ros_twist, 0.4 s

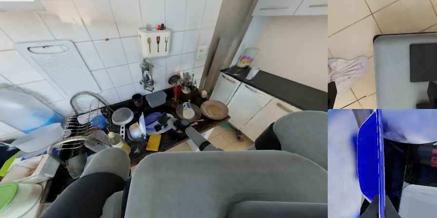R 522 131 27, 52 73 -46, 33 32 89, 4. L 183 207 -286, 31 -2 -95, -5 -100 0, 89. Base. Camera 62 59 609, 70 2 -72, -1 -100 -4

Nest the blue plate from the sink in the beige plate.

right_twist: {linear: {x: 0.002, y: -0.027, z: 0.003}, angular: {x: 0.02, y: 0.00, z: 0.00}}
right_gripper: {position: 0.000}
left_twist: {linear: {x: 0.000, y: 0.000, z: 0.000}, angular: {x: 0.00, y: 0.00, z: 0.00}}
left_gripper: {position: 0.089}
cmd_vel: {linear: {x: 0.000, y: 0.000}, angular: {z: 0.000}}
